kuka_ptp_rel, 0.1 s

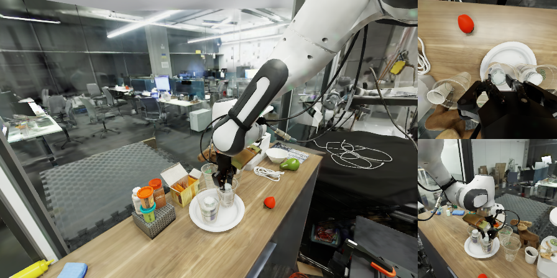R joints -9 35 4 -113 -6 148 -5, 608 -51 92, 0 -1 -100, -5 100 -1, 40. Camera 267 383 541, 64 -66 -40, -73 -68 -5

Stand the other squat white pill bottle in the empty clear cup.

GRIP(0.0)
